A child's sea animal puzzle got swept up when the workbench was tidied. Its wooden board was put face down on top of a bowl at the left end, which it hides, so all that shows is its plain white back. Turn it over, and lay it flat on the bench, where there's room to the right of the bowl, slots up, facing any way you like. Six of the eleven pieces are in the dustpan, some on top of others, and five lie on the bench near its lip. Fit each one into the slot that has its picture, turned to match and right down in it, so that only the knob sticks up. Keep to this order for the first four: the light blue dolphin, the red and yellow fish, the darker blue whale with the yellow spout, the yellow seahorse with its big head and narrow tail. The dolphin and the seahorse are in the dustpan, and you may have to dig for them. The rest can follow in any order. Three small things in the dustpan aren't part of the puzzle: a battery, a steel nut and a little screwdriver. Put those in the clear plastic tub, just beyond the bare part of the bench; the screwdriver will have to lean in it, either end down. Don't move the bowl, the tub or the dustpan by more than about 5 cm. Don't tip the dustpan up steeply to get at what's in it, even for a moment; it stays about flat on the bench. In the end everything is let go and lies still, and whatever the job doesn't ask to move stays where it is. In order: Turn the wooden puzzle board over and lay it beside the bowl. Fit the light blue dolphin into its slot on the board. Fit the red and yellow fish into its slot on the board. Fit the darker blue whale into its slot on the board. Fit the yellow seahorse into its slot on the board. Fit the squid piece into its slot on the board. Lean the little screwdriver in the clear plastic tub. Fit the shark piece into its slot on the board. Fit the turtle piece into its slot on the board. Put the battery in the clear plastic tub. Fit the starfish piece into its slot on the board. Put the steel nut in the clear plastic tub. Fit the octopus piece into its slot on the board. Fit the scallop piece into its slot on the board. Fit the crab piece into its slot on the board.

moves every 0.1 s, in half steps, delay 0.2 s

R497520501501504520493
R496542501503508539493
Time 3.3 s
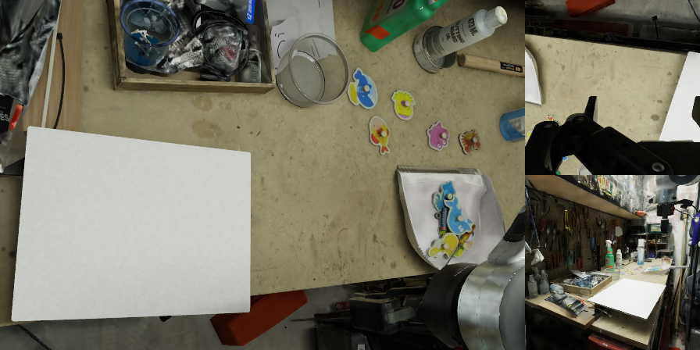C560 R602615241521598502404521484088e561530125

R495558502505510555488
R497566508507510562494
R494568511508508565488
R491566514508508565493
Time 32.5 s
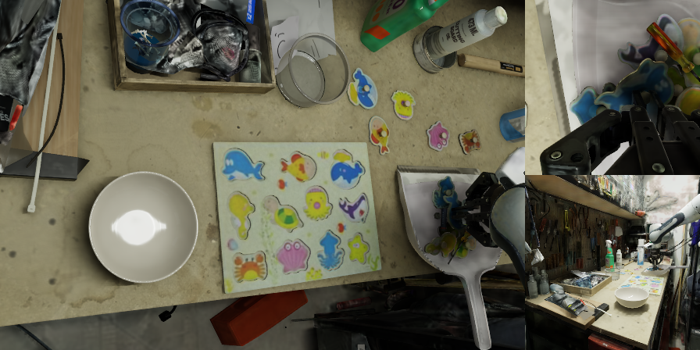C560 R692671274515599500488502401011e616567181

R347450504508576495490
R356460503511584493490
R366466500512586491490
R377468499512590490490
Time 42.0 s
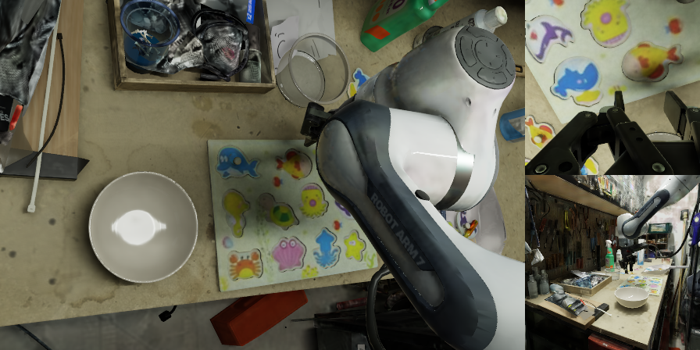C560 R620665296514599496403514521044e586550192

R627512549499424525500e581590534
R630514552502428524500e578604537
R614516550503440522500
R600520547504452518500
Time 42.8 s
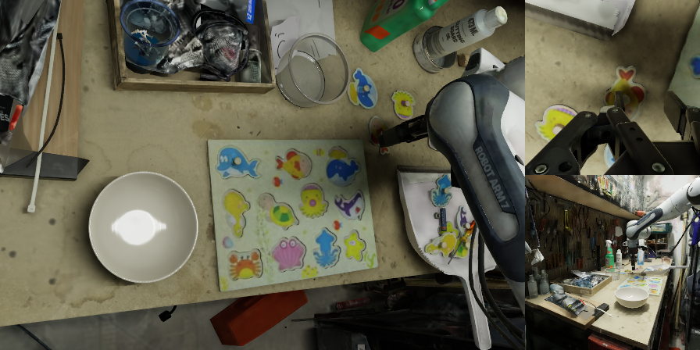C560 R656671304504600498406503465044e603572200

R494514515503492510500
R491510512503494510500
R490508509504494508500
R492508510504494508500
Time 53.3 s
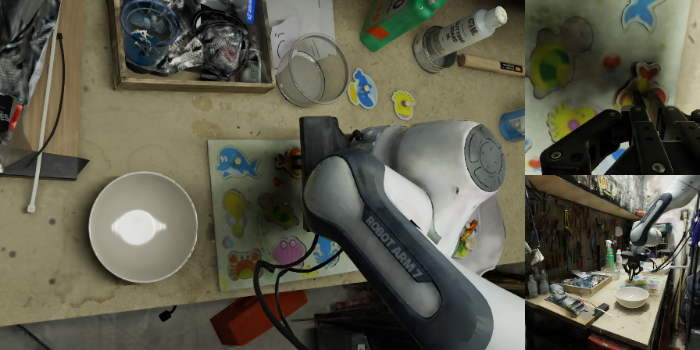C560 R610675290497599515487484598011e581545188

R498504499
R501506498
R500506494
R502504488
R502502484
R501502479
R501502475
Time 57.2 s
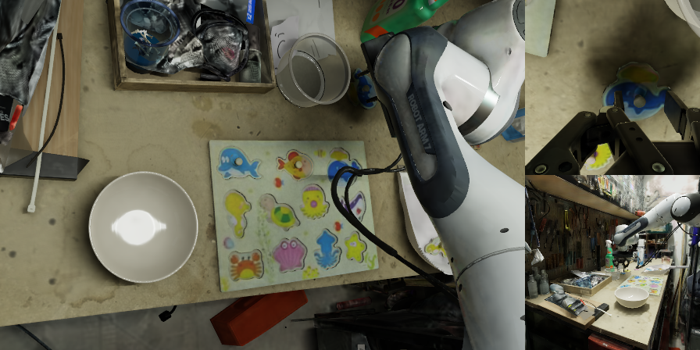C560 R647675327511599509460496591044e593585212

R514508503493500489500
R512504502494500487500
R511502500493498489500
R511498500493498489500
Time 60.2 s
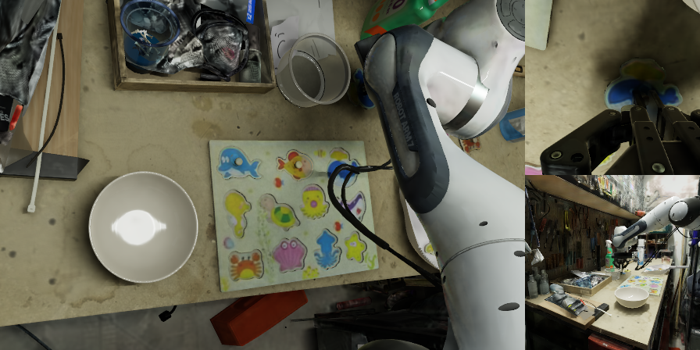C560 R649677327516598507460501592011e592588214

R494470487
R487460461499518502490
R479452435497538501490
R473452416499564502490
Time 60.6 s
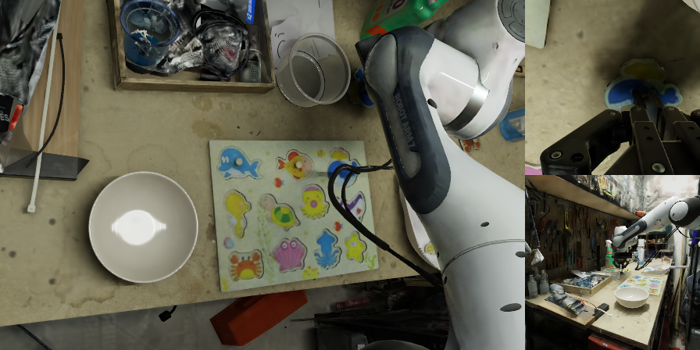C560 R649676327516598507460500592011e592585213

R471458406499584502490
R469466404500596500490
R468472407500602500490
R467476411501604498490
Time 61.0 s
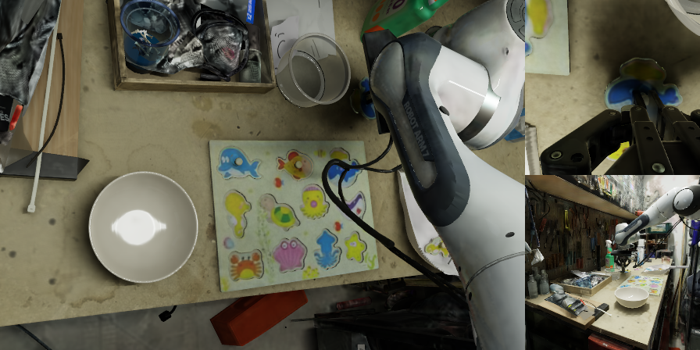C560 R646672318517598502493499600011e590576210

R467478415501606496490
R469478416502606494490
R469478416502606494490
R468478414503606492490
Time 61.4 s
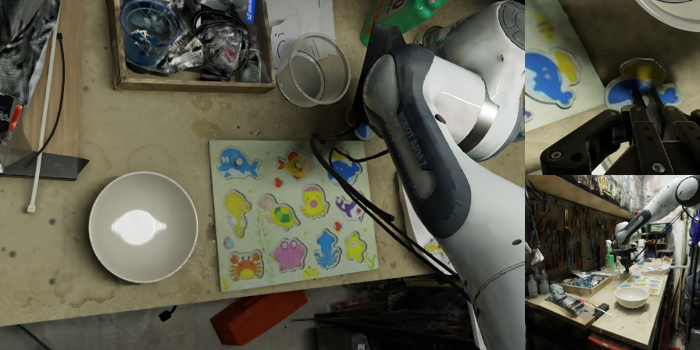C560 R644671309519598495541496591011e585568208

R467478411503606492490
R465480410502602490490
R464482408502598490490
R465492421503580491490
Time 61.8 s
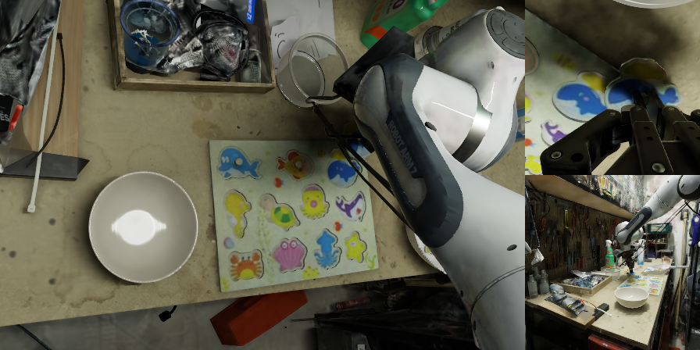C560 R641672299520597487580491560011e581563206

R469502433502562494490
R475498452503540497490
R483492470503526499490e476478489
R489484483504516501490e477482492
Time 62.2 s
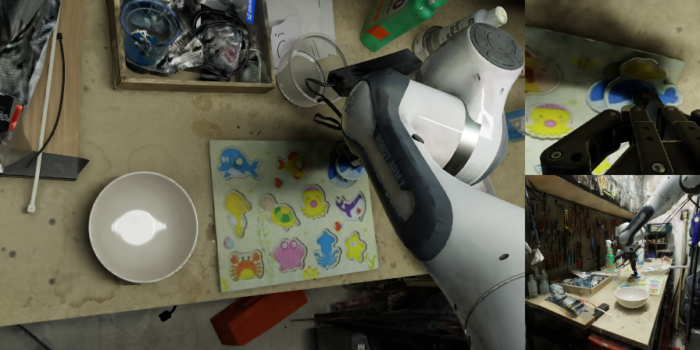C560 R638674290520596481594487533011e577560205

R490482488504512501490
R490482492504510501490
R489482494504510501490
R491482495504508501490
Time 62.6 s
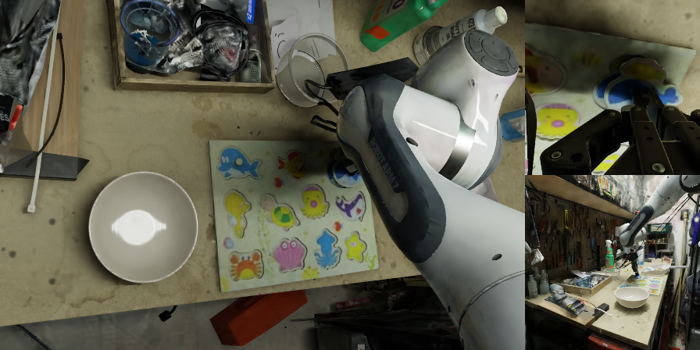C560 R638674289520596480595486529011e575559205

R493486495502506501490
R495494496
hold
hold
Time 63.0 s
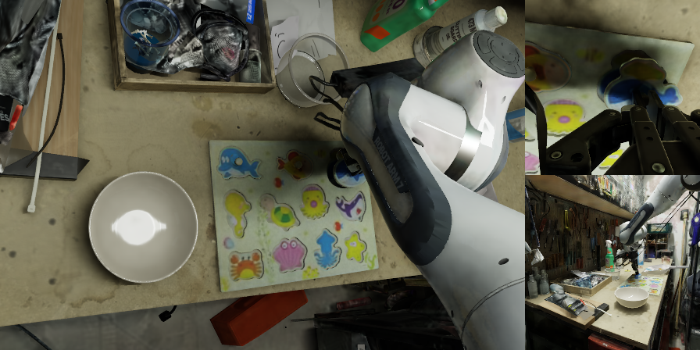C560 R636671288519596481596486526011e574558204

hold
R501502503
R503502503
R503502503
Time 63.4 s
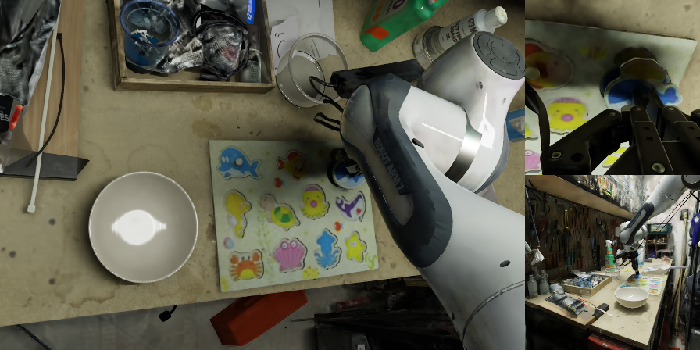C560 R636672288519596481596486525011e574557204

R503502503
R503502503
R503502503
R503502503
R503502503
R503502503
R503502503
R503500503
R503500503
R503500503
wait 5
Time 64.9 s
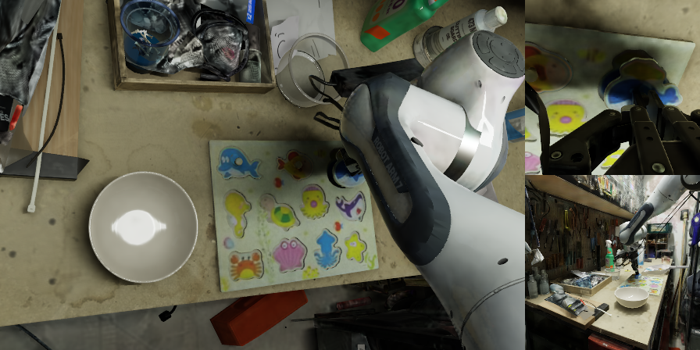C560 R636672288519596481596486525011e574558204

hold
R498504499499498502490
R496510499
R496512499
R496514499
R496512501
R497510503
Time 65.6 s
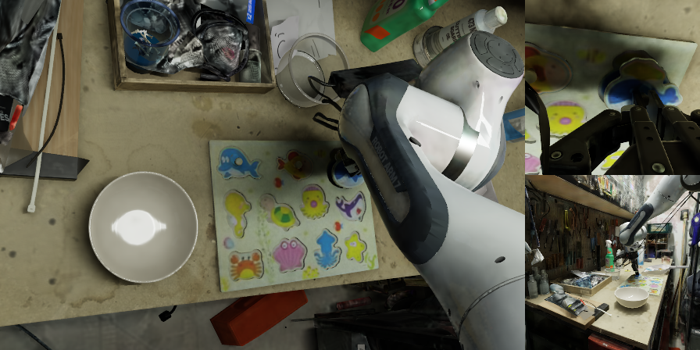C560 R636673288519596480596486525011e574558205

R497506503
R496504505
R496502505
R496502505
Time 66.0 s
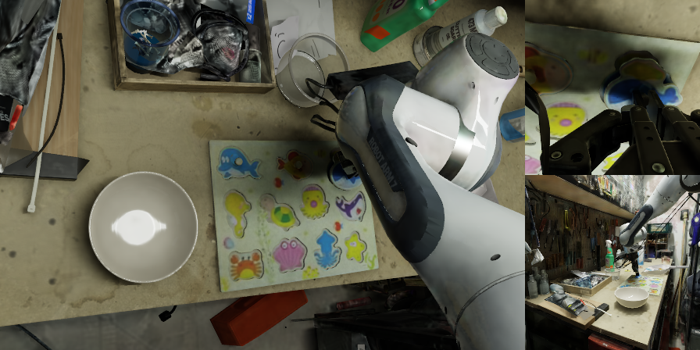C560 R636674288519596480596487526011e574559205

R496502505
R498502506
R499502504
hold
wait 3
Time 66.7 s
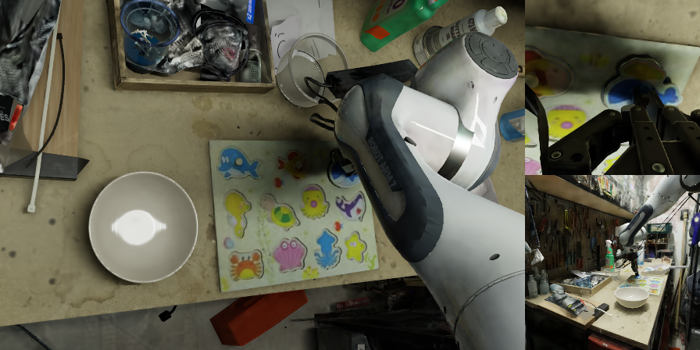C560 R636674289519596481596486526011e574559205

hold
hold
hold
hold
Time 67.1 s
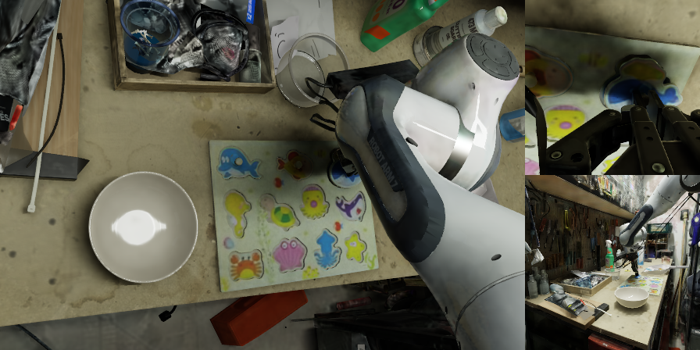C560 R636674289519596481596487526011e574559205

R498504499
R498506499
R494506500
R490504498
R485504499
R481504499
R477504498499498502490
R475504497
R476504495
R479502494
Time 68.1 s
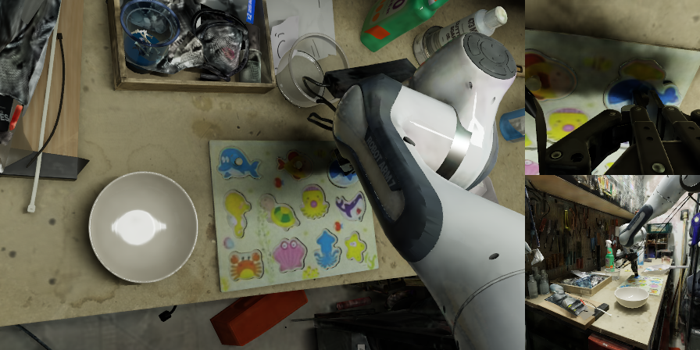C560 R635675289518597481595487527011e574559205

R479502494
R477502494
R477502492500500500521e479492499
R479502492500500500521e479492499
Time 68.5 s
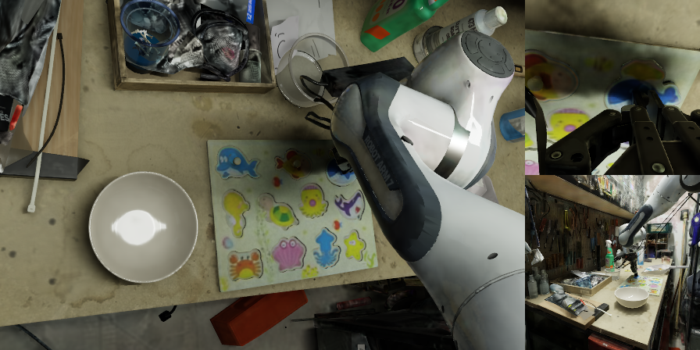C560 R634675290518597482595488527011e574559205

R482498491498500499521
R489492490499500497512
R495474490
R499460491
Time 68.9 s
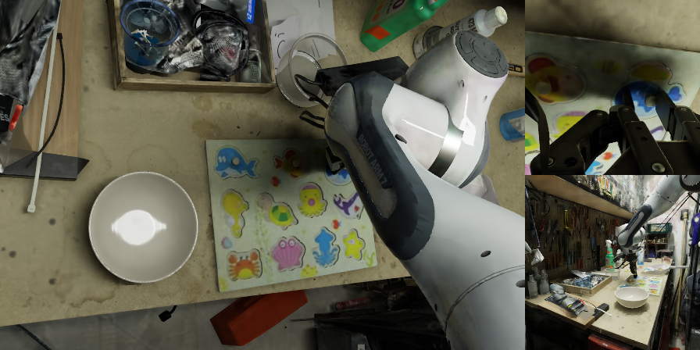C560 R632676290517597482595488527033e573558205

R513442481498498499500
R526430471498496499500
R558432447499478504500
R582442428499460508500
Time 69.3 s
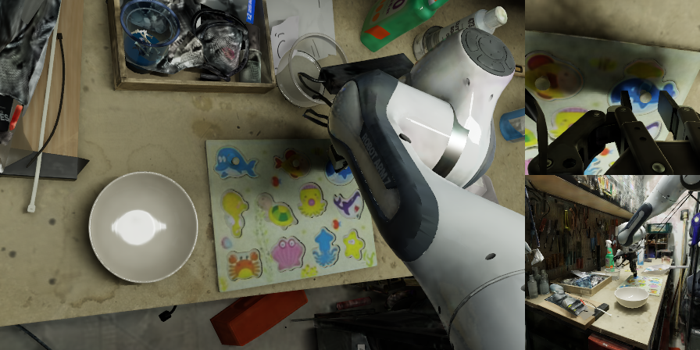C560 R634672290518597483595487528033e573557203

R597458414500444513494
R603468412503432514494
R592478417506426513500
R579482425506422513500
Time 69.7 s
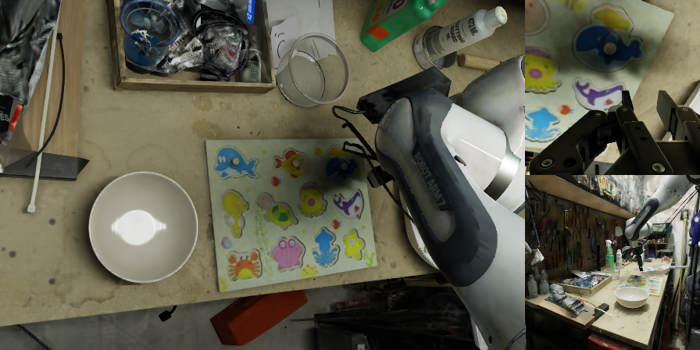C560 R650665281517598488586491551026e578552198

R570484430507420511500
R566486435507418509500
R570488436508418507500
R573490435509418505500
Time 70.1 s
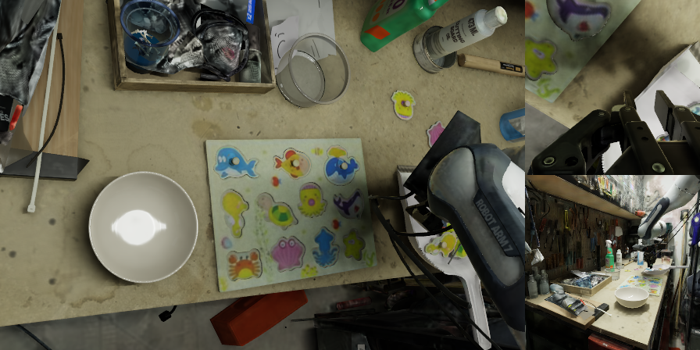C560 R665664272515599498559493581026e585549191

R577494435509422503500
R580498433508426501500
R567506444507438498500
R557516455507450498500
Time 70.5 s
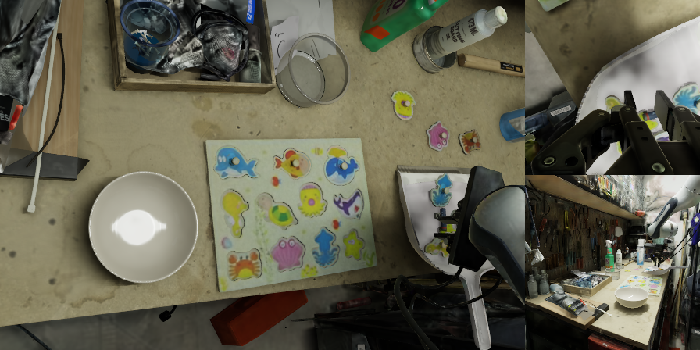C560 R680664262512599508522489597026e592548185

R534530476504464499500
R517542494502476501500
R504542506500486500500
R500536513500492500500
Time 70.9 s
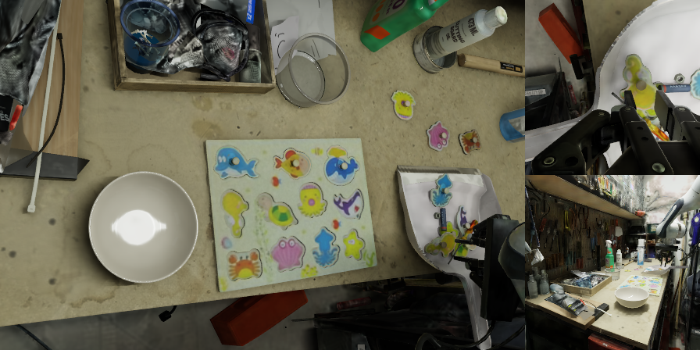C560 R688667255510599514501486599026e597549182

R500528513
R503522510
R505520508
R509518510
